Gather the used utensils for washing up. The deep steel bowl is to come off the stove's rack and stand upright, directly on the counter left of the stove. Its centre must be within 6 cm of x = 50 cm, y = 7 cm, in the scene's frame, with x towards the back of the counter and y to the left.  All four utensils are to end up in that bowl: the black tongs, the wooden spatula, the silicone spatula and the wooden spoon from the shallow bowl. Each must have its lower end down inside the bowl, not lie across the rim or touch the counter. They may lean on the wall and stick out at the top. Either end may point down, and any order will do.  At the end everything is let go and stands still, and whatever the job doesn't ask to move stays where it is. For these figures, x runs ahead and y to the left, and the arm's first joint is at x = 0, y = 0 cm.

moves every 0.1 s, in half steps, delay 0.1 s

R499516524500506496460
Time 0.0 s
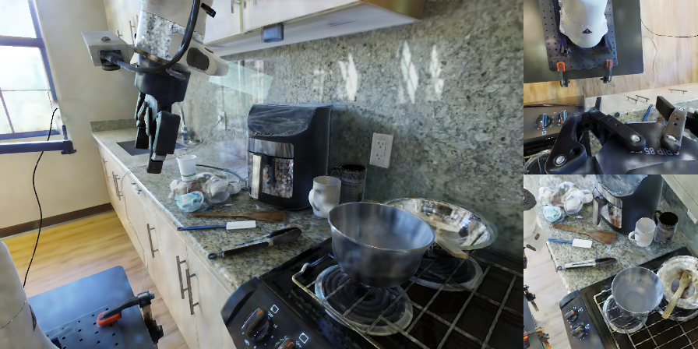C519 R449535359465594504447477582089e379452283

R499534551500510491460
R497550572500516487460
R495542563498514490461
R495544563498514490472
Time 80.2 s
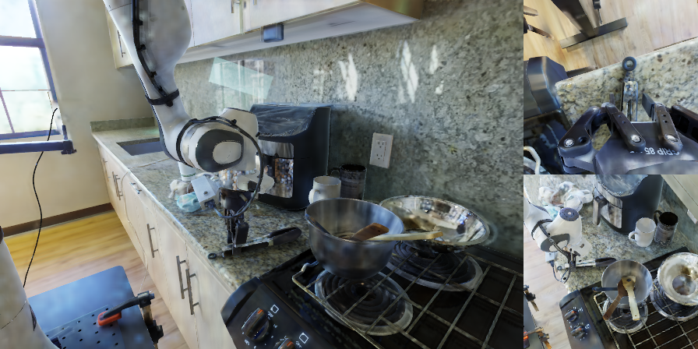C519 R480604397492600496464500593050e436451341

R505516507
R507514508
R507514508
R507514508
R505514507
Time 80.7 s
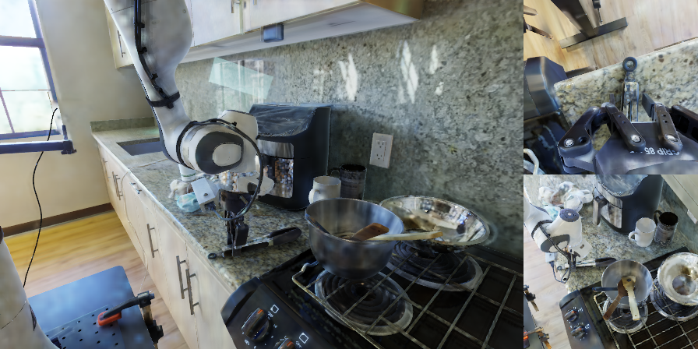C519 R480605397492600497464500593050e437452342

R505510507
R505506507
R504502506
R503500504
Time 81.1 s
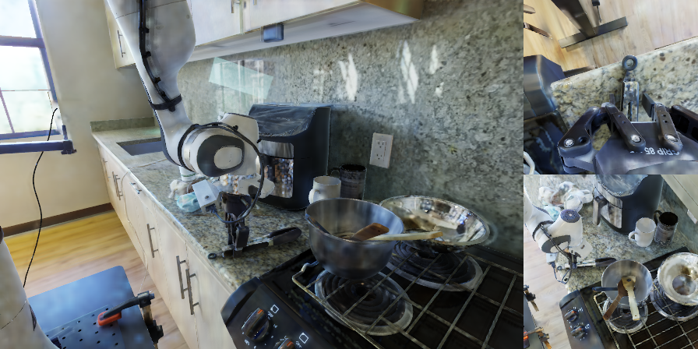C519 R481607398492600497464500593050e438453343

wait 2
R499498497
R499498497
R499498497
R499498497
R499498497
R499498497
R499498497
R499496497
R499494497
R499494497500500500460
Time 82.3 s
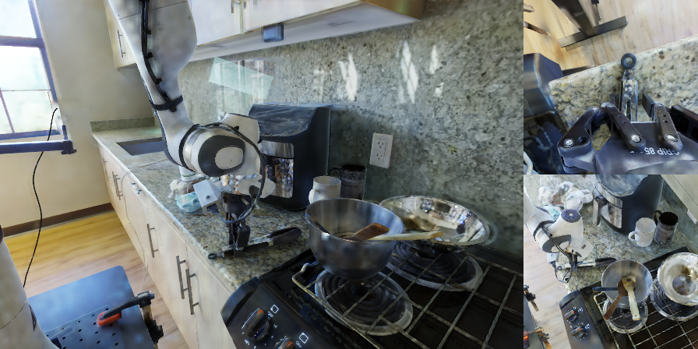C519 R481607398492600497464500593050e438453344

R499494497500500500460
R499494497500500500460
R499494497500500500464
R499494497500500500474
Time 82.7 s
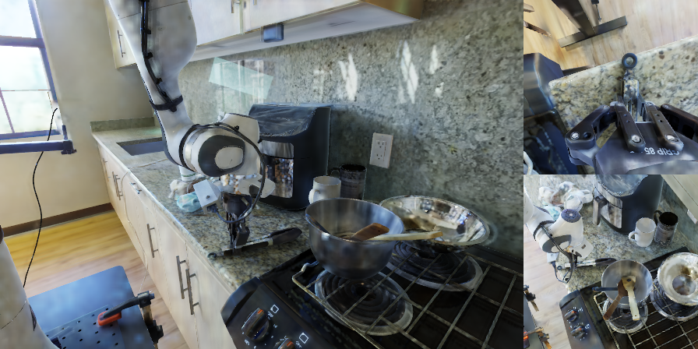C519 R481607398492600497464500593026e438453344

R497496496500500500476
R497496496500500500476
R497496496500500500476
R497496496
R497496496
R497496496
R499496497
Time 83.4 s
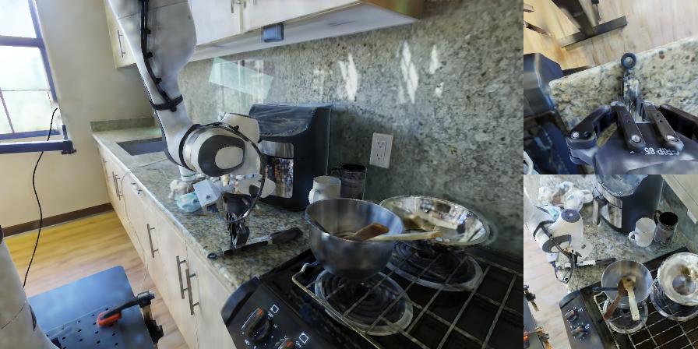C519 R481607398492600497464500593024e438453343

R494452495
R487408494
R484370492
R479346492
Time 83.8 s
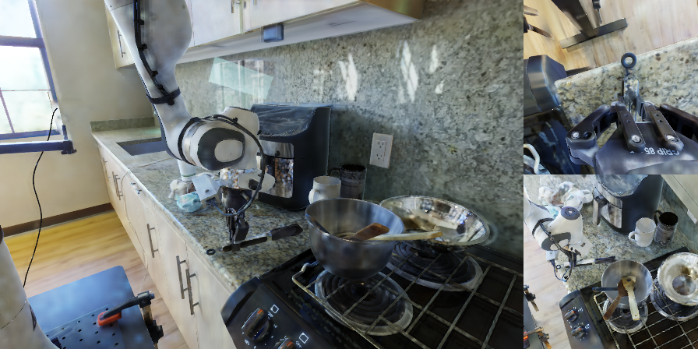C519 R481603398491600496463500593024e436451341

R479384492
R483430494
R487474496
R491502500
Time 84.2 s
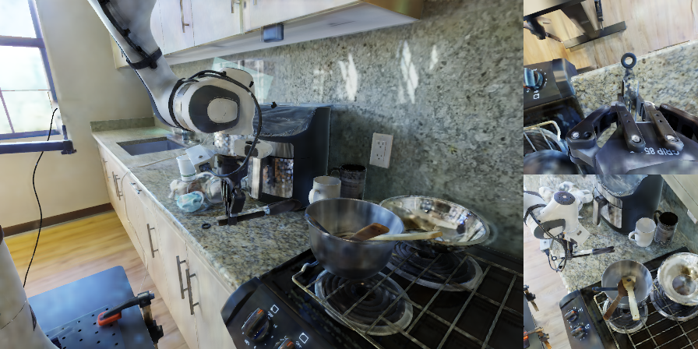C519 R479583397492600497462500593024e424444329

R494510504
R498510508
R500508509
R502506510
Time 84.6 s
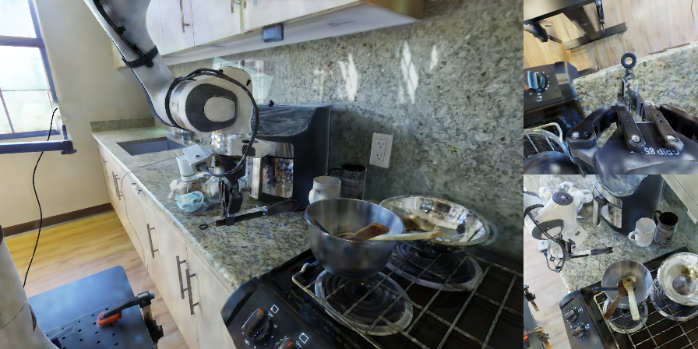C519 R478583395492600496463500593024e423443328

R502506510
R504504511
R504502509
R506500510
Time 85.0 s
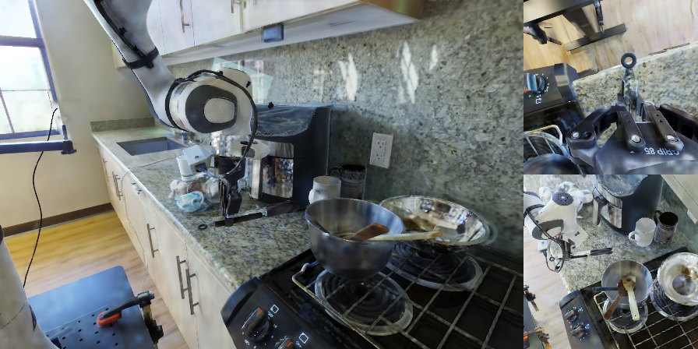C519 R477584395491600496463501593024e424443328

R505500507
R504500504
hold
hold
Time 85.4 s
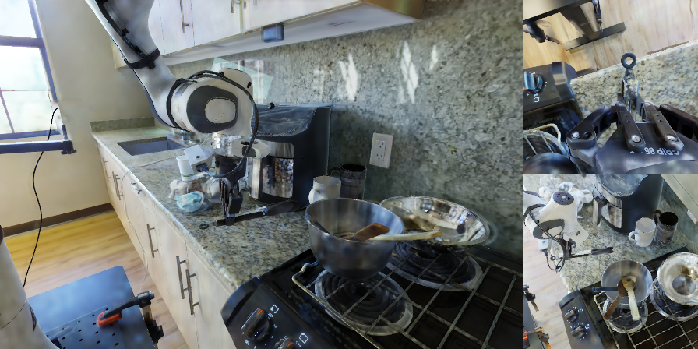C519 R478584397492600497464500593024e424444329

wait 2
R517458493500510500490
R534416486499522502490
R548378475498534504490
R556352463498540508490
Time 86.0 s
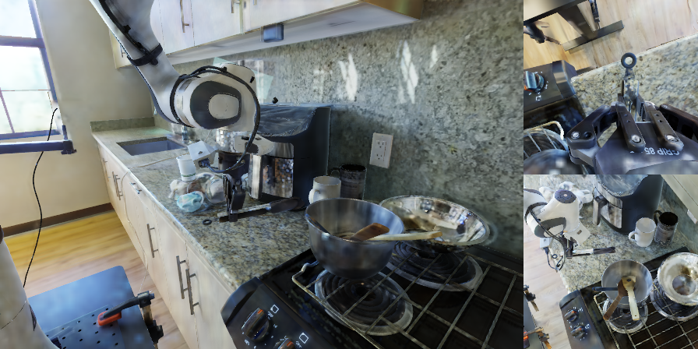C519 R481580397492600498469500595024e424443328

R559352458498544513490
R558362455498546517490
R556392456497546523490
R554416460497546528490
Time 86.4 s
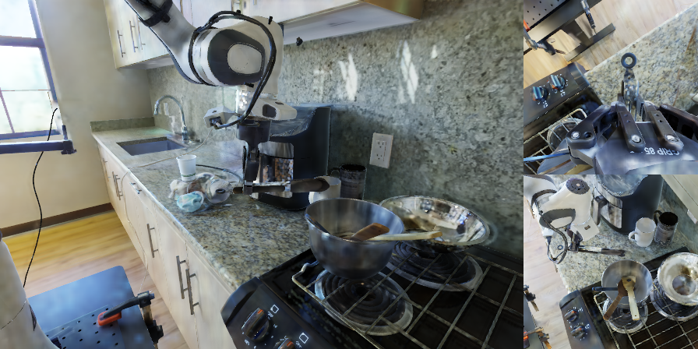C519 R491560393486599500492498600024e420442321

R556444465497544532490
R559464471499542538490
R565484481501536543490
R573496488504532547490
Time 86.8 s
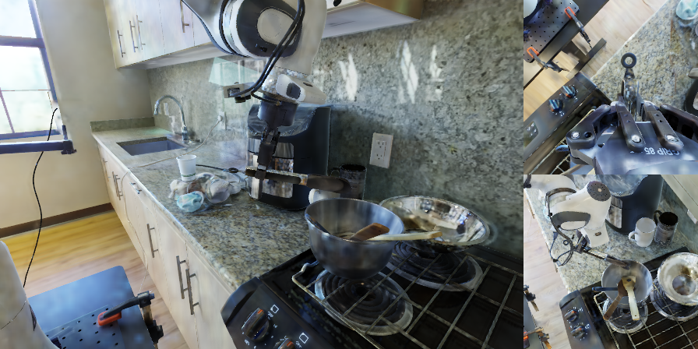C519 R499550388473596507515497599024e425443322

R583514499506522550490
R586526507506512550490
R569526510505504538490
R561530513505498534490
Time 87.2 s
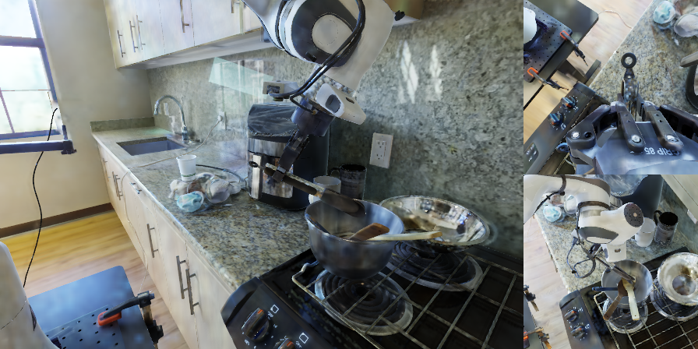C519 R510551388454587516529498596024e439448328

R548526511504496527490
R543518508505494525490
R538512504504494522490
R530506499504496518490
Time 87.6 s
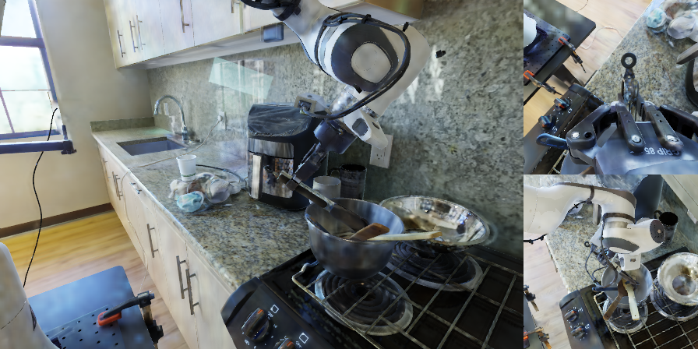C519 R516556390444581518530500595024e451456334

R524506496503496513490
R516506495503496508490
R511506492501496507490
R508506493501496507490
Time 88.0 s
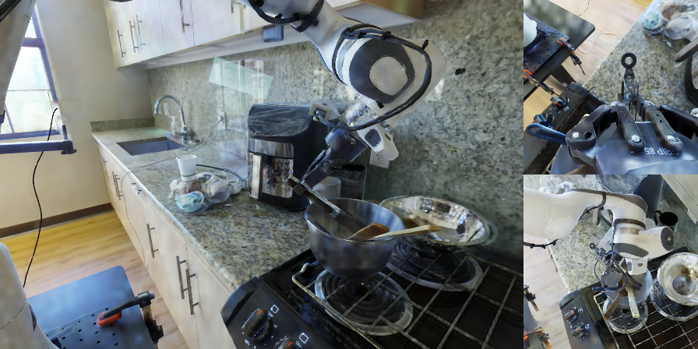C519 R520559391440578519530500596024e458462337

R507508490500496504490
R505506489500496504490
R503502490500496504520
R503496490500496504520
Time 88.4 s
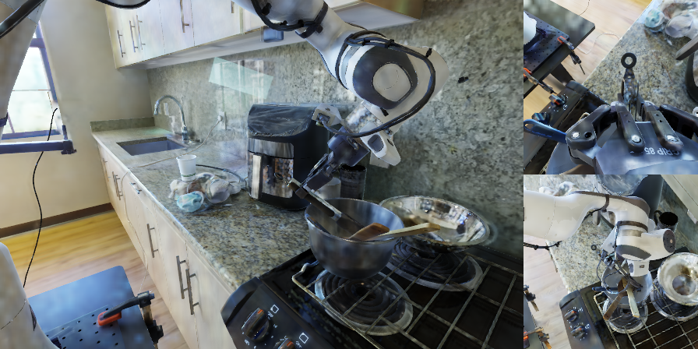C519 R521561391439577519529500596024e460464337

R500494491500496504520
R498492490500496504512
R496494489
R498496490
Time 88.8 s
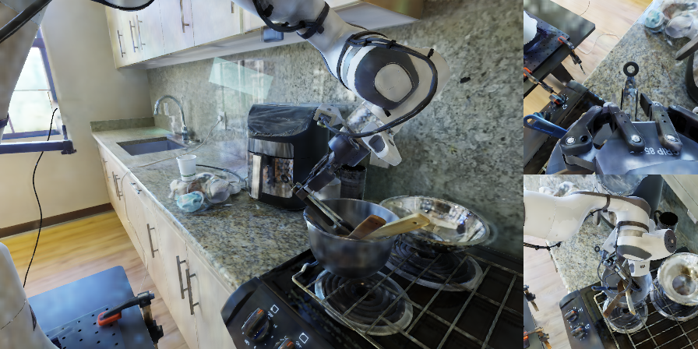C519 R521561391438577518529500596044e460464337

R500500491
R501500494
hold
hold
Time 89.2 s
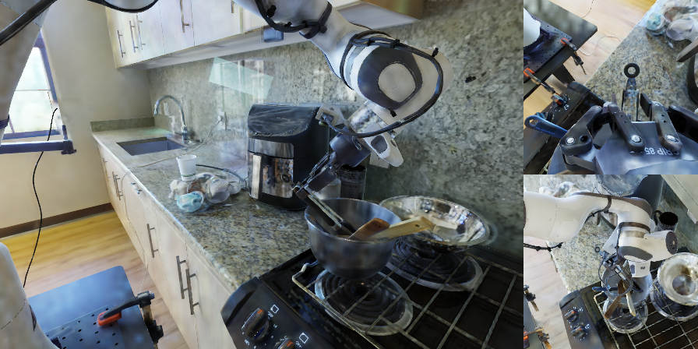C519 R521561390437576518528500596044e461465337

hold
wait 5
R527494496498498495500
R557486493496496491500
R574482490493496487500
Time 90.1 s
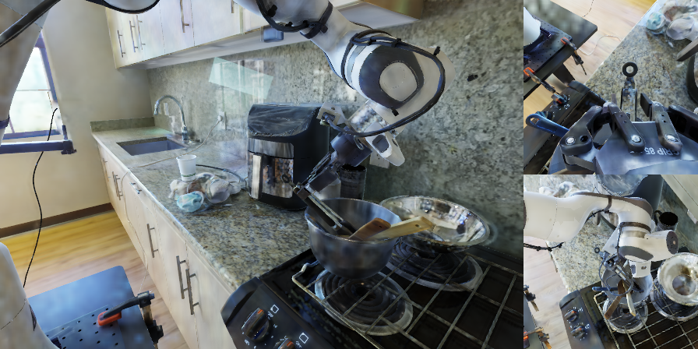C519 R523560389438576518527500596044e461465338

R578490501486492479490
R573502514479488470490
R569510528474488462493
R568516539471488456500
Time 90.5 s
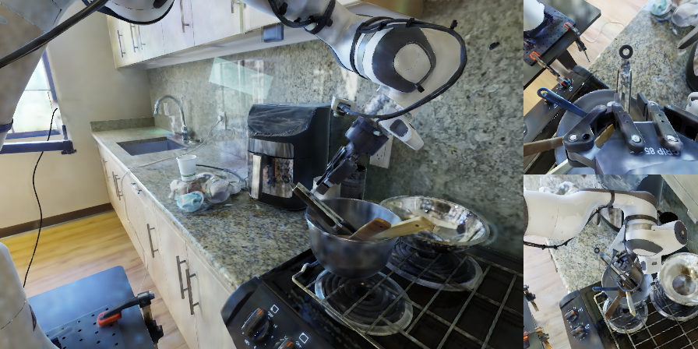C519 R533558388446583510522503597034e463468340

R569516541471490452500
R568516539472492453500
R554512527479496465500
R550514521482498469500
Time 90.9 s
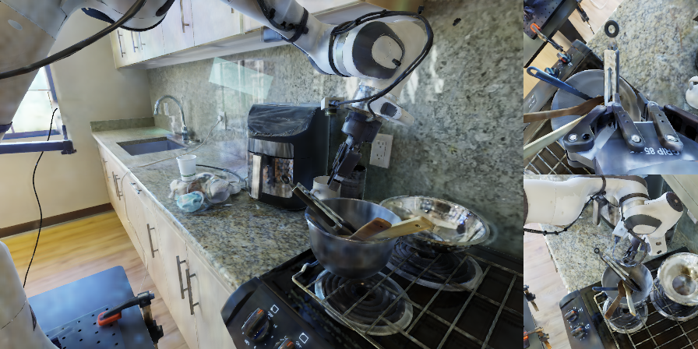C519 R541559394465593493517513598034e460469346

R548514515486498470500
R548516515486498470500
R538514514490500475500
R529516514491500478500
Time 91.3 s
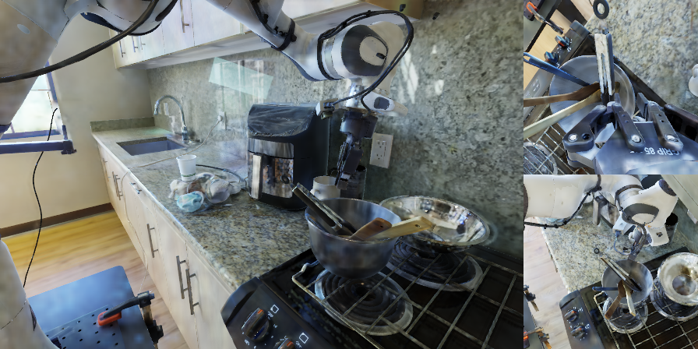C519 R546560396478596485516519597034e459469349

R526518511490500479500
R522522509490500479500
R519524507492500480500
R516526508493500479500
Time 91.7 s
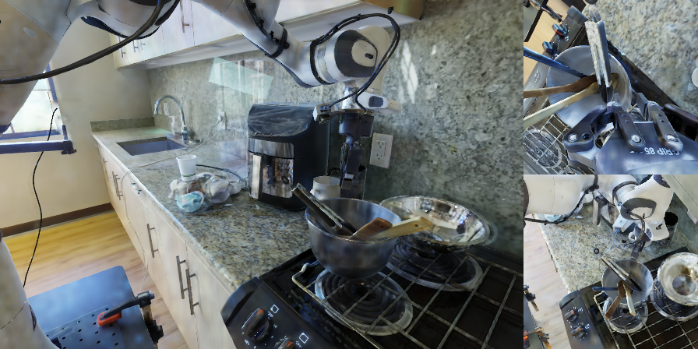C519 R550562398487597479516523596034e457470352

R512522504496502482500
R505516503497502487500
R503512499499502493500
R501508498501502494500
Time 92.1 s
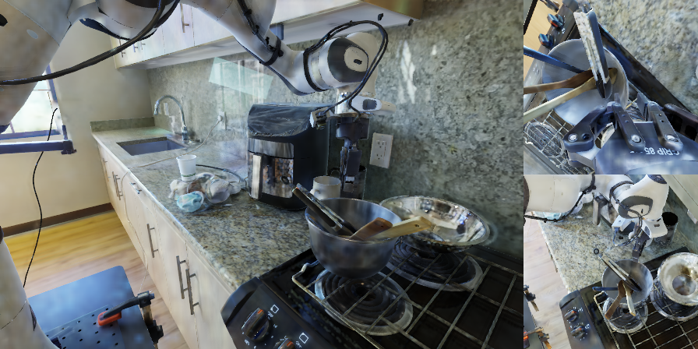C519 R551564399493597475517525595034e456470353

R501508498
R500508500
R498506499
R496502500
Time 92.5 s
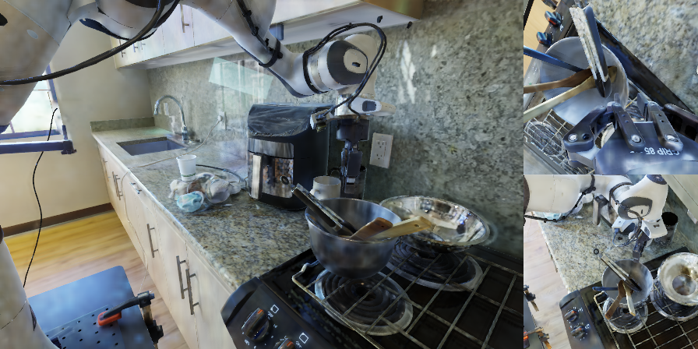C519 R552565399495597475518525595034e456470353

R494496499
R494494499
R494492499
R496494498
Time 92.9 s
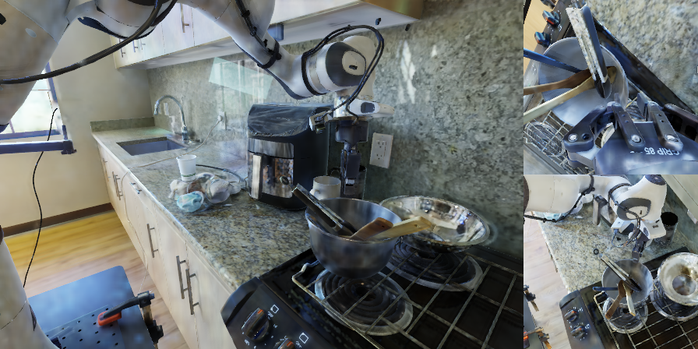C519 R552565399496597476519525595034e456469353

hold
hold
R502504501
R502504501
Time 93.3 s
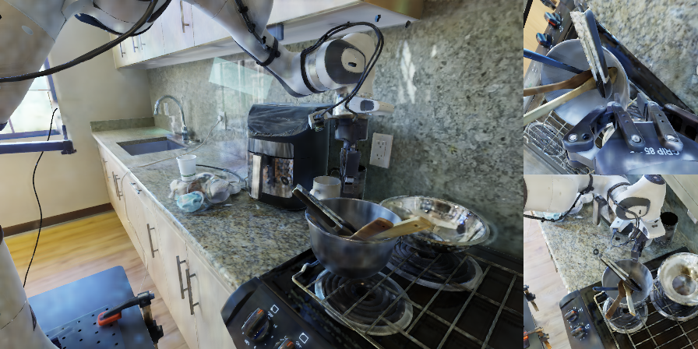C519 R551564398496597476519524595034e455468353

R503502504
R503502504
R503502504
R504532502
R504562500
R505562498
R504566496
R504558493
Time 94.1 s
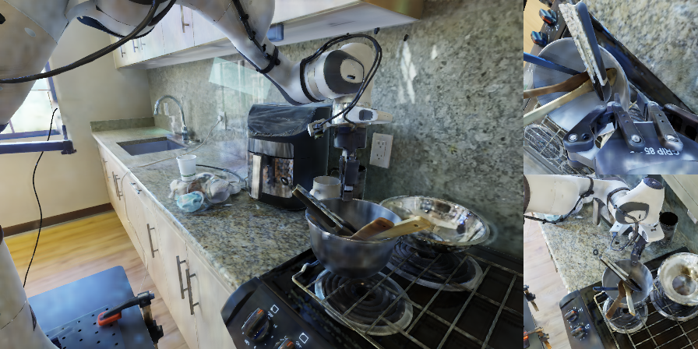C519 R551570398496597476518524595034e456470353

R504548493
R504540493
R504526496502502501466
R504516497502502501466
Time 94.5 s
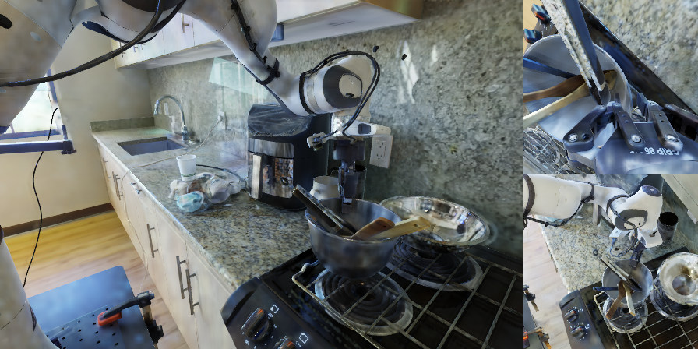C519 R551577397496597475518525595032e457471354

R504508500502502501470
R504506502502502501480
R504506502502502501490
R504506502502502501495
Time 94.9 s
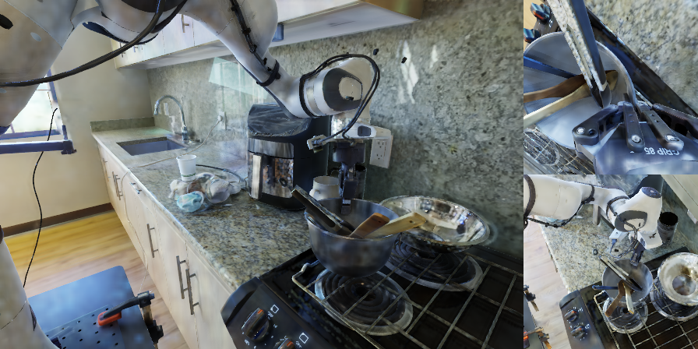C519 R551578396496597475518525595005e457471354

R504506502502502501495
R504506502502502501495
R504506502
R503506504
R503506504
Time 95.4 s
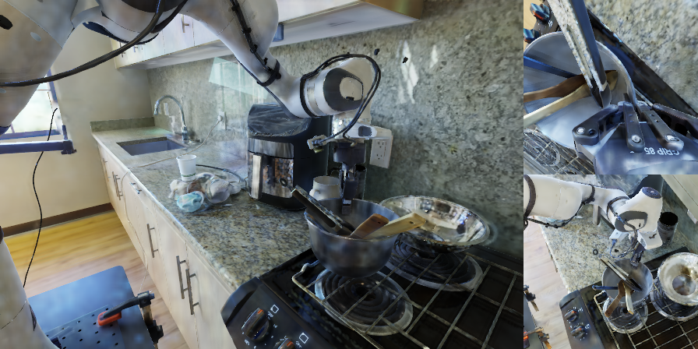C519 R551578396496597476518525595005e457471354

R503506504
R501472503
R501438503
R500438504
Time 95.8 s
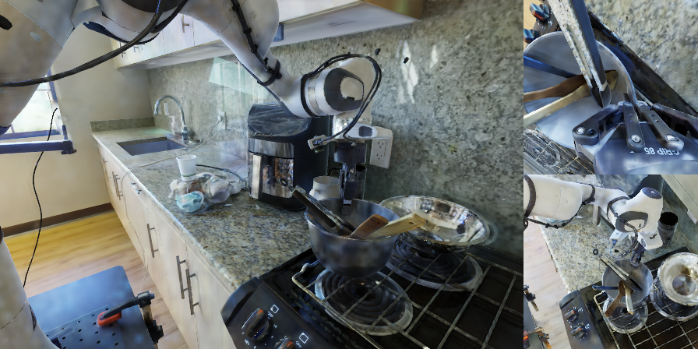C519 R552577396496597476519524595005e457471354

R496444503
R492450498
R490454493
R488454492
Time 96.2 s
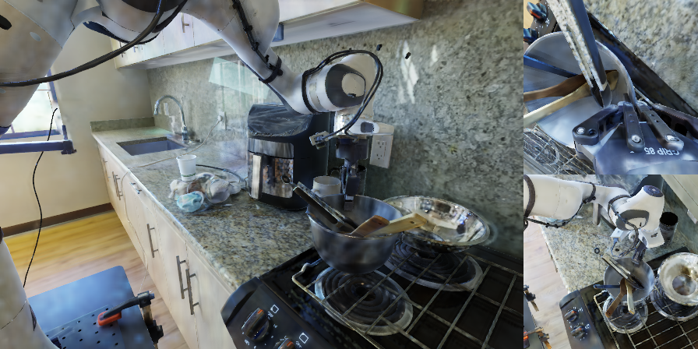C519 R553575397497597478519523595005e457471354

R488456492
R488458492
R491468491
R493480492
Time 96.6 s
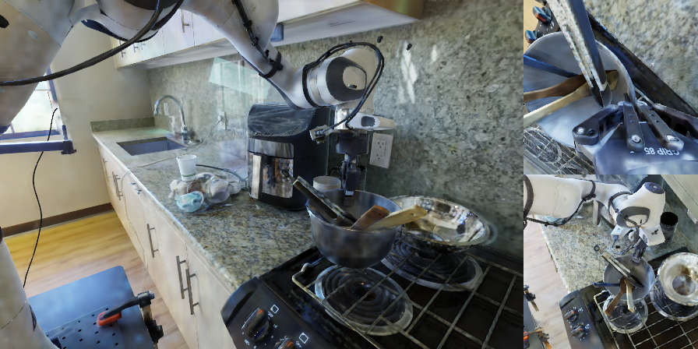C519 R552572397496597477520523595005e457471353

R495494493
R498504495
R500508496
R500508496
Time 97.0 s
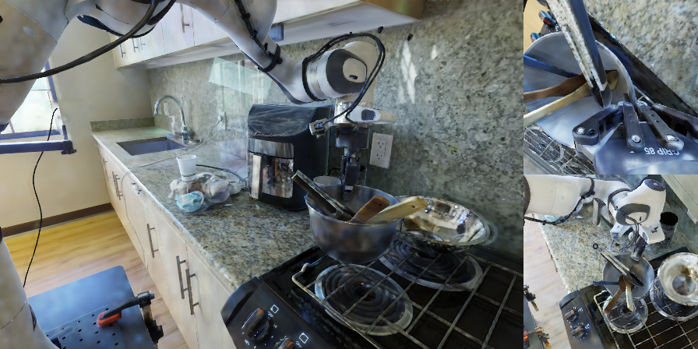C519 R551569397495597477519523595005e456469353

R500508496
R502506496
R504504497
R504502500
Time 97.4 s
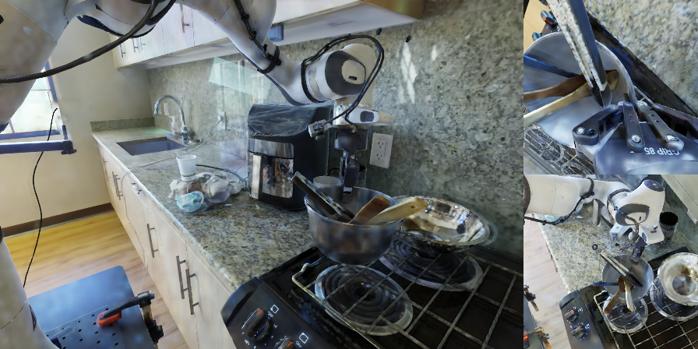C519 R551570396495597476518525595005e456469353

R506500501
R505502503
R505502503
R505502503
R504502502
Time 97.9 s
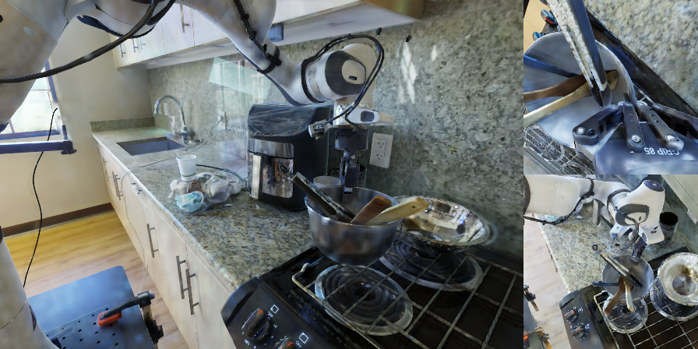C519 R551570396495597476519525595005e456469353

hold
hold
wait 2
R472502511501492503495
R445502521501482503495
